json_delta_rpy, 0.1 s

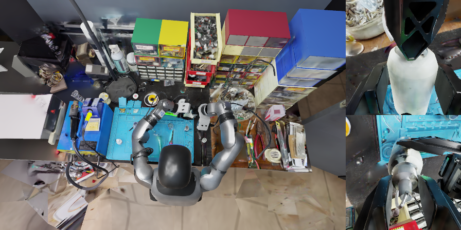R 330 -84 121, 23 36 -91, -8 93 35, 26. L 334 -73 84, -7 -86 -50, -97 18 -18, 45. Camera -30 11 1007, 36 2 -93, 5 -100 0

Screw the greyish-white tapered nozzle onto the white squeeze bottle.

{"right": {"position": {"x": 0.3, "y": -0.3, "z": -0.1}, "rotation": {"roll": 1.2, "pitch": 3.3, "yaw": -7.3}, "grip": 0.25}, "left": {"position": {"x": 0.7, "y": 0.3, "z": -0.9}, "rotation": {"roll": -0.2, "pitch": 0.2, "yaw": -0.4}, "grip": 0.34}}
